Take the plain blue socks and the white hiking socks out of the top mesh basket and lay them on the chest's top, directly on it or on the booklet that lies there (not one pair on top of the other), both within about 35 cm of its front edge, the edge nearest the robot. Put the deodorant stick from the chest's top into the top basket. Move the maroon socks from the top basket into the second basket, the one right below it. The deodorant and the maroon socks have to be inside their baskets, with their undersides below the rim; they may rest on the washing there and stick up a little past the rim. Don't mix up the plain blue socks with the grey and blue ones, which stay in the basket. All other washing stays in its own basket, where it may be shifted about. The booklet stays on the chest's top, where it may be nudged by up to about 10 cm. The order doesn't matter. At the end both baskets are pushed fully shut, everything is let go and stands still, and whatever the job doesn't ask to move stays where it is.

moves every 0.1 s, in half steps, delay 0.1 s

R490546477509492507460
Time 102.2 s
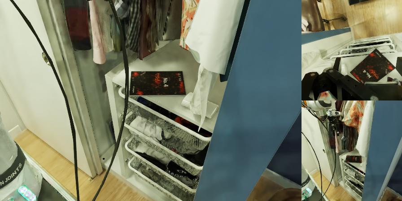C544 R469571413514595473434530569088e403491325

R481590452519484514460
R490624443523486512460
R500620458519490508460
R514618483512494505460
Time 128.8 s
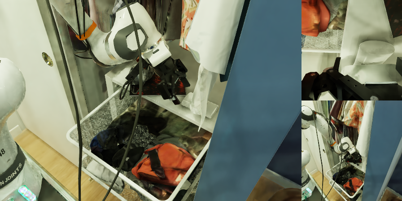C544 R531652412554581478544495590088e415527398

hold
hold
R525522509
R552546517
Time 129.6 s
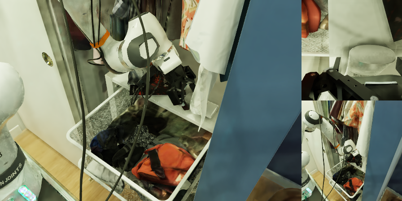C544 R540660413554581477545495589088e423535402

R502504500
R504504500
R502502502
hold
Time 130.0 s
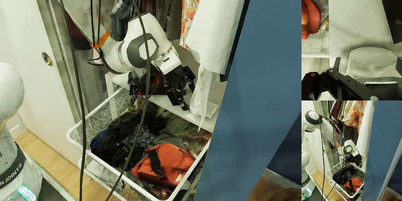C544 R539661413554581477545495589088e423535403

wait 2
R504502500502498500486
R504504500502498500486
R502504498500500500460
R500500500500500500460
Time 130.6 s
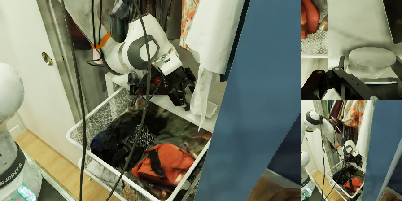C544 R540661413554581478544494590075e424535402

R498498502500500500460
R498498500500500500460
R498498500500500500460
R498498500500500500460
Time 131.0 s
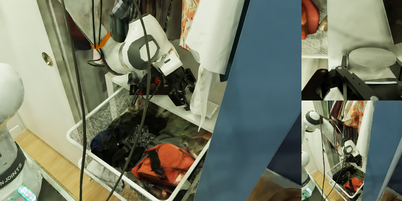C544 R540661413554581478544494590070e424535402

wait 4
R496498496
R493498491
R491496489
R491496491
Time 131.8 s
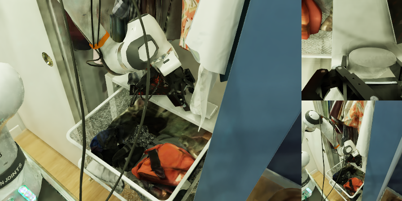C544 R539661412554581478544495590070e423534402

R495496493
hold
hold
hold
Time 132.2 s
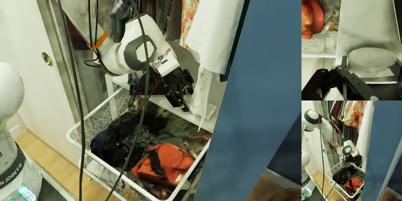C544 R538660411554581478544494590070e422533402

hold
R474500475
R447500448
R419496431
R412494437
R423496450
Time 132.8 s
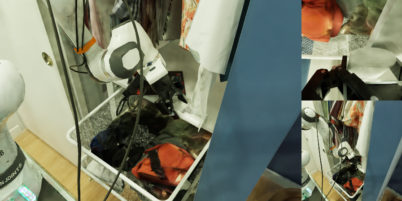C544 R526660401554581478544495590070e417529400

R436496459
R460496476
R475496485
R490498495
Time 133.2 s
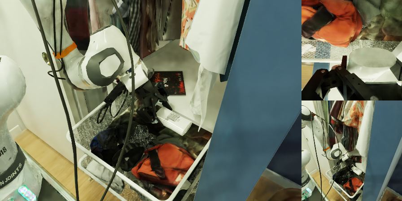C544 R514660393554581478544495590070e409526397

hold
hold
hold
R453512489500508500490
R406524478498516500490
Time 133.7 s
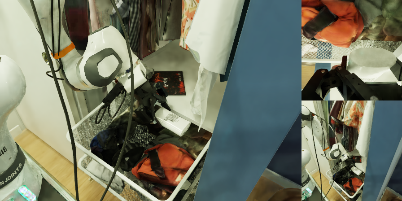C544 R513660392554581478545494589070e406526397

R378546477498520498490
R393556481498522496490
R433586485498522498490
R458604494498524500490
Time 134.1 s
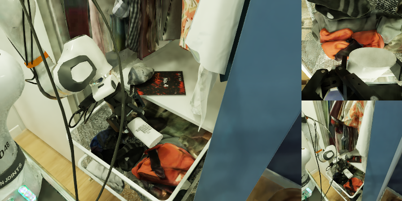C544 R491670388551580470557494582070e391531397

R484592502500516500490
R496566502500506500490
R498536500
R498530500
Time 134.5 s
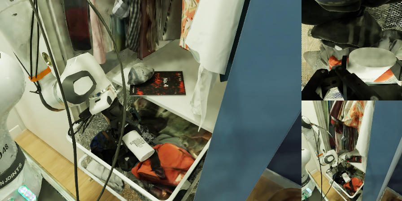C544 R487686387549580465564494576070e392544404

R502522502
R502516500
R500508498500500500519
R498504498500500500519
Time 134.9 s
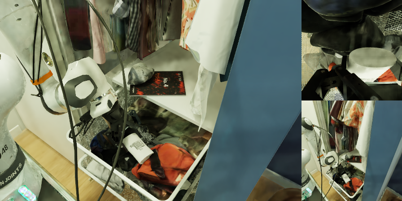C544 R487689388548580465564494576070e393547405

R500504498500500500519
R500502500500500500513
hold
hold
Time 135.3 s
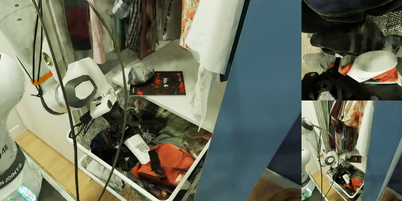C544 R487689388548580465564494576088e393547405

hold
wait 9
R469468513504502504500
R437434526509502511500
R408432519523506531500
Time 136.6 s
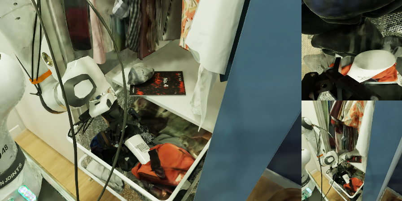C544 R484687390547582467565494576088e396542403

R405456500532510543500
R421492510537510548500
R419510530537508546500
R405528548532506538500e668482453
